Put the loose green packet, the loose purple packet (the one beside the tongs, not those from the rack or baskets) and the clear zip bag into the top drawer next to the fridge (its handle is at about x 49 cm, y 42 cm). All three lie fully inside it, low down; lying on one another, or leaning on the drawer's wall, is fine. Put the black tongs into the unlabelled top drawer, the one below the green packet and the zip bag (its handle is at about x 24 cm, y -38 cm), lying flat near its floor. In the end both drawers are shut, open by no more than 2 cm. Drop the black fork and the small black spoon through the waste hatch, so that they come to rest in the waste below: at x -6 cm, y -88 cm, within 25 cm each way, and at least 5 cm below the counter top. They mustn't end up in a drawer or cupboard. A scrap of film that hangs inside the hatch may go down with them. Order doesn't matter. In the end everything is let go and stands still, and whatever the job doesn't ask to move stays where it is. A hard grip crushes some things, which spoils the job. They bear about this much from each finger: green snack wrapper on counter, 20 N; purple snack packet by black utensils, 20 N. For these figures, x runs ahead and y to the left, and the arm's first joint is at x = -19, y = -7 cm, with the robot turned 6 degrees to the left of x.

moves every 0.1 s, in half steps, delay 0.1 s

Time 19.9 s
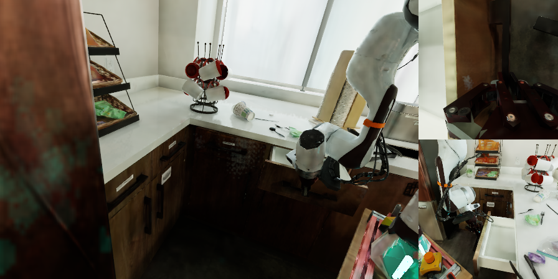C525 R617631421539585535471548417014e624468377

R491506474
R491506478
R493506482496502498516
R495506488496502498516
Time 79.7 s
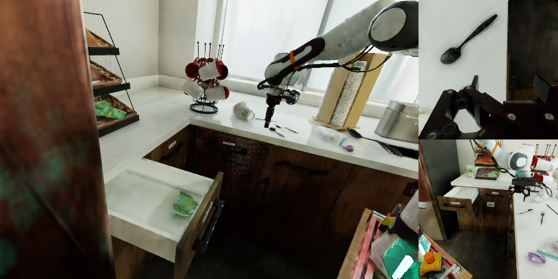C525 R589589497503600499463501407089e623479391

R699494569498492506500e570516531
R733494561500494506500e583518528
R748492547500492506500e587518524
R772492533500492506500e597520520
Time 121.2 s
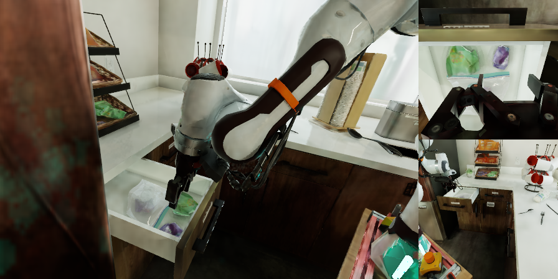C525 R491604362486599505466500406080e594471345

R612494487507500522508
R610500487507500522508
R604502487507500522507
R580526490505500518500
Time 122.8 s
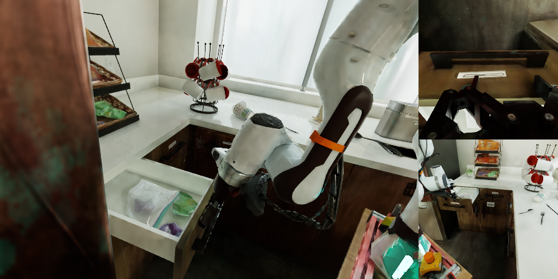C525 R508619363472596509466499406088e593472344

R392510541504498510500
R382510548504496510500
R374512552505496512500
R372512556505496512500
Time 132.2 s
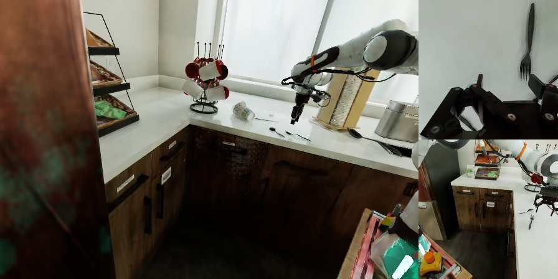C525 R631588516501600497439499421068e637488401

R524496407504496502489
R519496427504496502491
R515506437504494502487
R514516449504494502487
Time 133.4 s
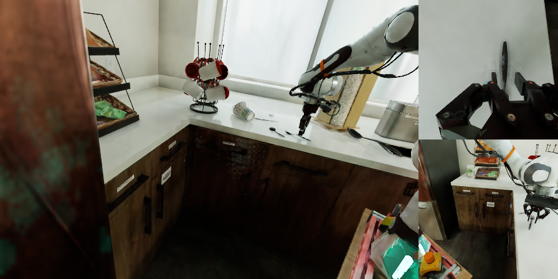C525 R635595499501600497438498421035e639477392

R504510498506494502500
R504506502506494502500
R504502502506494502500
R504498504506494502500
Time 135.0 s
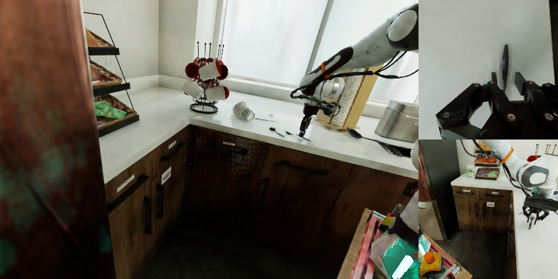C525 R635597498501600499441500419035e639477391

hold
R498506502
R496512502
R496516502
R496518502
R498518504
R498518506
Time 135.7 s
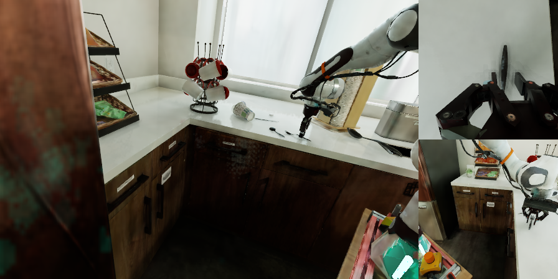C525 R635598498501600499441500419035e639477391

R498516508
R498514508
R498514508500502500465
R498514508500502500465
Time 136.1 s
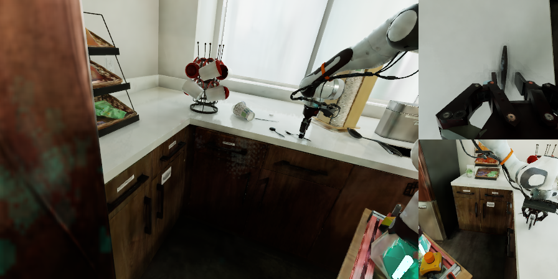C525 R635598497501600499441500419033e639477392

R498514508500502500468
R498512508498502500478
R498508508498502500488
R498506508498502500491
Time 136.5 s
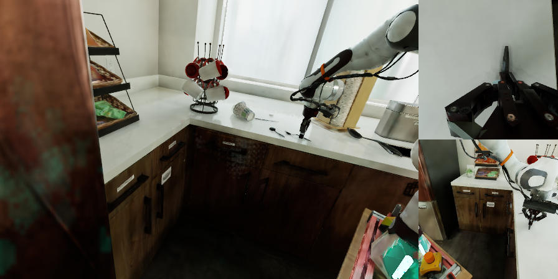C525 R635599498501600500441500419009e639477392

R498482506498502500491
R498456502498502500491
R498426500
R498402496
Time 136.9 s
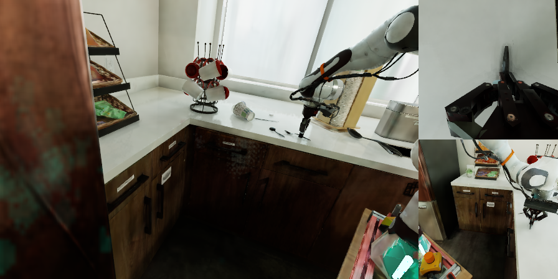C525 R635597500501600500441500419009e639477392

R500384490
R499376484
R499378480
R499384478
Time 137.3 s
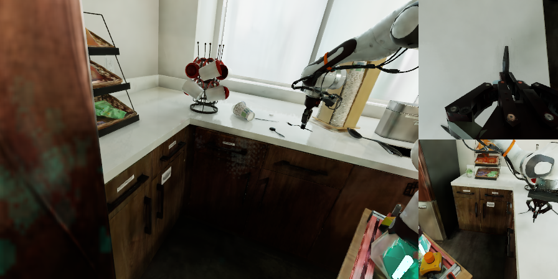C525 R635585501501600500441501419009e639475389

R499418478
R499448480
R499472480
R499484480
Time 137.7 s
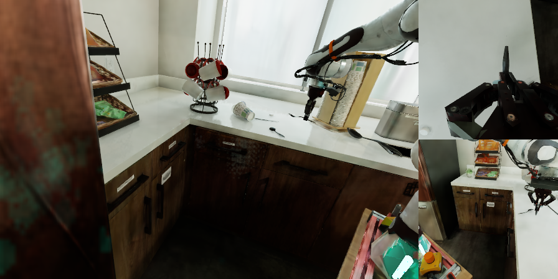C525 R635575501501600501441501419009e639472385

R499484482
R499484482
R499484484
R499484488
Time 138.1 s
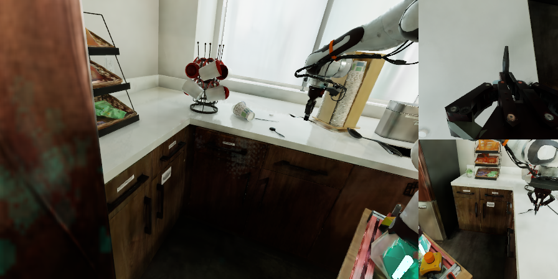C525 R635574500501600499441500419009e639471385

R500488492
R500494494
R500500496
R500504496
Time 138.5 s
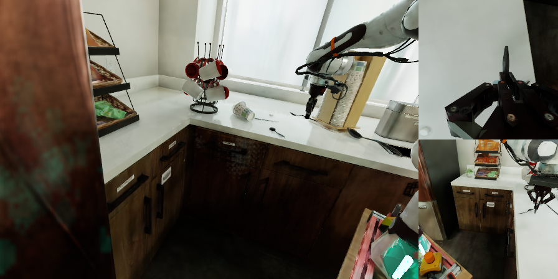C525 R635572499501600499440499420009e639471384

R500506496
R500504498
hold
hold
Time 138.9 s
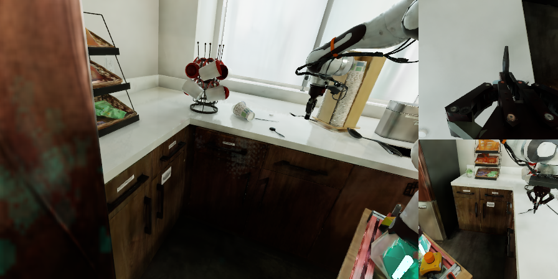C525 R635573498501600498440499420009e639471384

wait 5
R512504505e502502502
R541506516504500500491e508506508
R583512530506498500491e517512517
R636520544508494500491e527522529
R691530555510490498491e538532542
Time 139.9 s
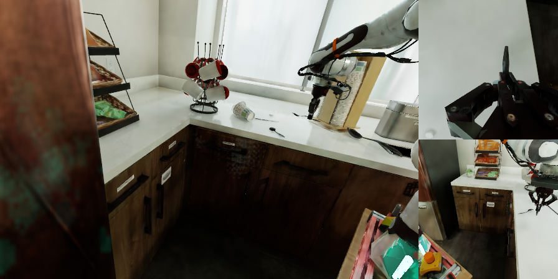C525 R644572500502600501439502421009e641471384

R739540561512486495491e551544554
R779544559514484489491e559556563
R702536549510486492491e545550556
R718534538509484488491e549556556
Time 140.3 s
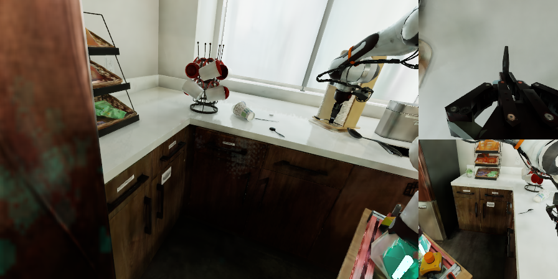C525 R682576504505600507441509420009e648474388

R742528527509480482491e555562556
R795522510507476474491e565570557
R729520507503480480491e554560548
R742518491501480476491e560564545
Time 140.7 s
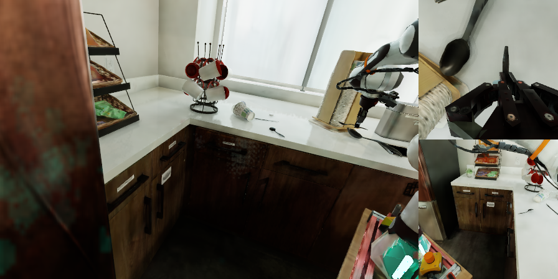C525 R720577502515598512447518417009e655479392

R745512479499476470491e562568543
R770504457496474464491e566572539
R701508471495478474491e554560534
R690506463493478474491e553560530
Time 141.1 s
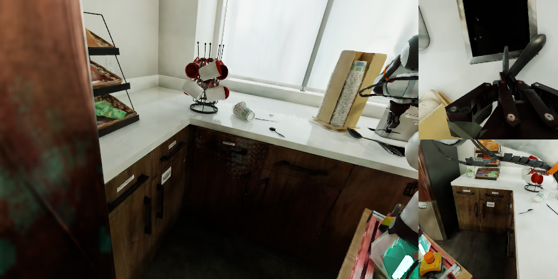C525 R757576493528595513456525414009e663485395

R675500464491476472491e551560528
R672496458489476470491e549560524
R650498461489478474491e547556522
R609504477489482482491e539548518
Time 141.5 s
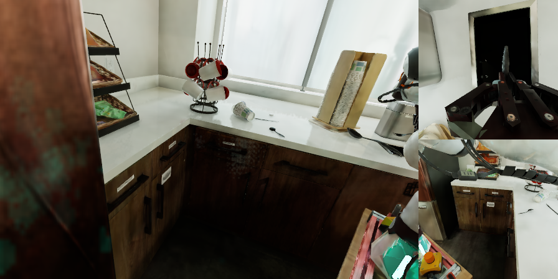C525 R778573485538592513465527410009e668489397

R562512501492486490491e527542517
R529516519494488494491
R513520525496490496491
R509520522496492498491
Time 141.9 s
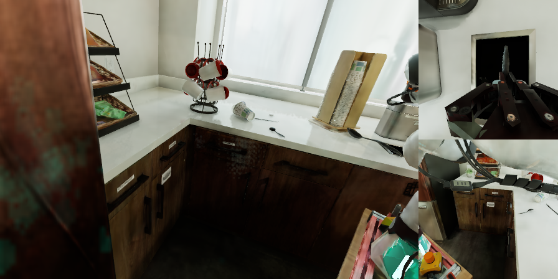C525 R787572481542590512469526409009e671492397

R509520518496492498491
R511518518498492498491
R511516514498494498491
R510512510
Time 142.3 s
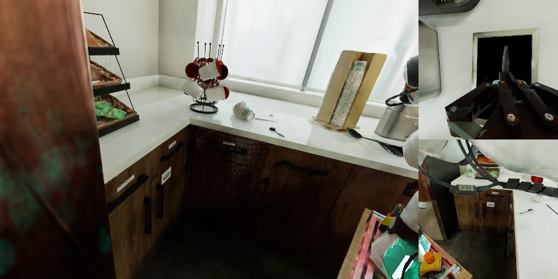C525 R787573482542590512471526408009e671493398

R508506506
R504500502
R502496500
R498494500
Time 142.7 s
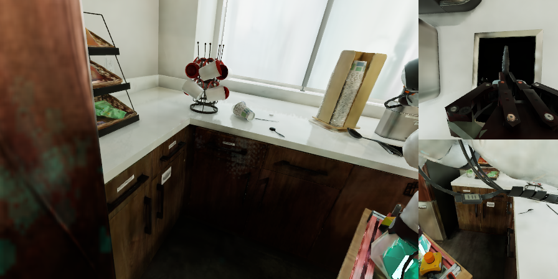C525 R789575483543589512472525407009e672495399

R496496500
R494500498
R494500498
R494500498
R494500498
R494500498
R494500498
R494528498
R494556498
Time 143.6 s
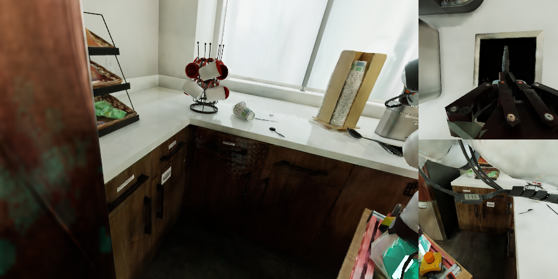C525 R789575484543589512472526407009e672495399

R496582498
R502598498
R508596498
R510586498
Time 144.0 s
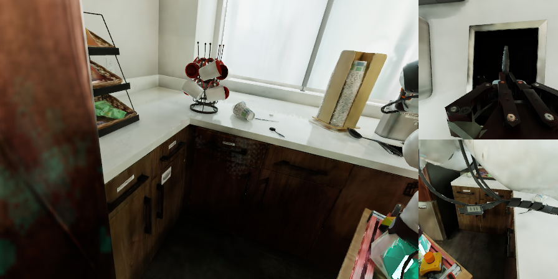C525 R787587483542590512472525407009e673498401

R510558500
R510534502
R508514502500500498536
R506504504500500498536
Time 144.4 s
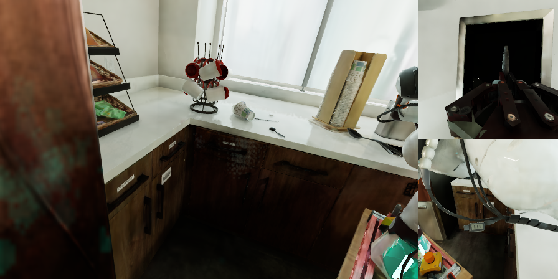C525 R788594483542590512472525407010e674502402

R506480504500500498535
R504458502500500498525
R496434500500500500530
R486416493500500500521
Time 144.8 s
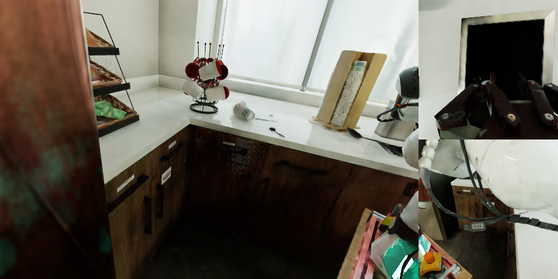C525 R788592484543590513472526408043e674501402

R475408485498500500527
R463410478494500500518
R457418470492500502529
R454426466492500502521
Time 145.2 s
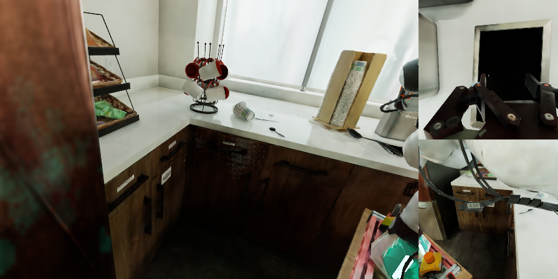C525 R786578485543589515473529408077e671494399

R466452466492502502512
R476474467492502500500
R487492469490502500500
R493500472490502500500
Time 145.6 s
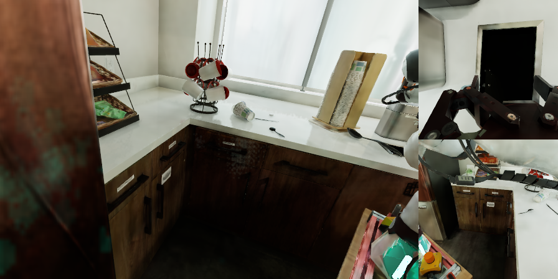C525 R782571484542589516473529408089e668489397

R495500476492502500500
R497498478492502498500
R495496482494502498500
R495496488
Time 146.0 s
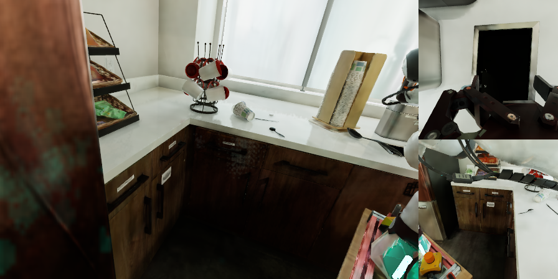C525 R782572482543590514474526407089e667489397

R496496494
R498498498
hold
hold
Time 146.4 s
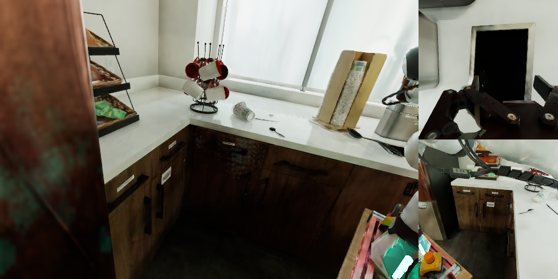C525 R781571481543590512473525407089e666488397

hold
hold
hold
R498502504500502500500e500502502
R487504513502504502500e498502502
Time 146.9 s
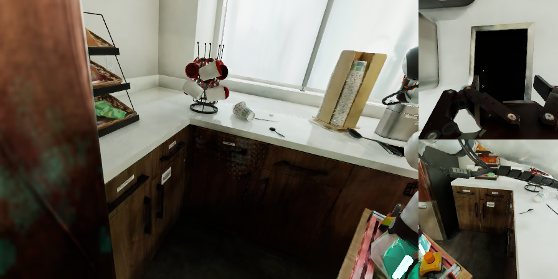C525 R781571481543590512472525407089e666488397

R469510523504506506500e494500502
R446516537506508510500e490500504
R424522550509512512500e484498505
R401528561511514516500e480496503
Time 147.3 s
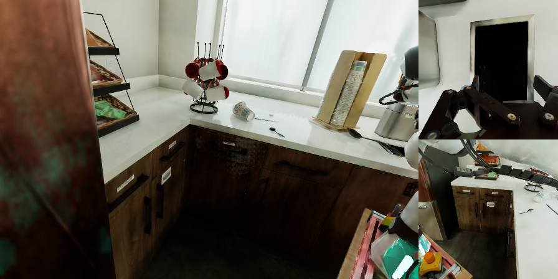C525 R775573485541591512467527409089e664488397

R381530568511518518500e478494503
R363530572511520522500e474490501
R347530573511524524500e472488499
R333528572511526526500e468486497
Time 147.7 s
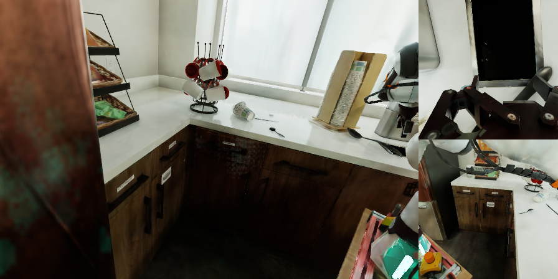C525 R756578496534593513456528415089e660488399

R319528568511530526500e464484498
R307528563509532526500e462482496
R294526558507532526500e460482494
R286524550505534526500e460482492
